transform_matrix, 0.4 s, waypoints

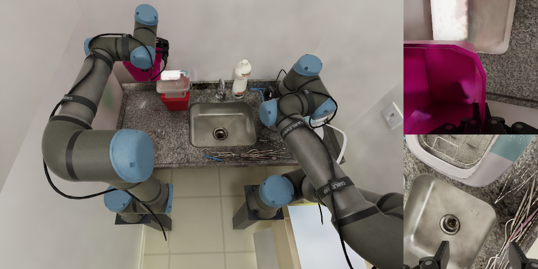R 340 -332 263, 15 7 -99, -89 -41 -17, 69. L 545 231 343, 22 27 -94, -97 -6 -24, 4. Camera -193 -25 1017, 49 0 -87, -3 -100 -2
right matrix: 0.420 -0.895 0.154 0.340 -0.908 -0.413 0.073 -0.332 -0.001 -0.170 -0.985 0.263; gripper: 0.069
left matrix: 0.118 -0.969 0.216 0.545 -0.960 -0.056 0.273 0.231 -0.253 -0.240 -0.937 0.343; gripper: 0.004

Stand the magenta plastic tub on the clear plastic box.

right matrix: 0.420 -0.895 0.154 0.341 -0.908 -0.413 0.073 -0.332 -0.002 -0.170 -0.985 0.263; gripper: 0.068
left matrix: 0.037 -0.988 0.152 0.530 -0.976 -0.003 0.216 0.125 -0.213 -0.156 -0.964 0.336; gripper: 0.000
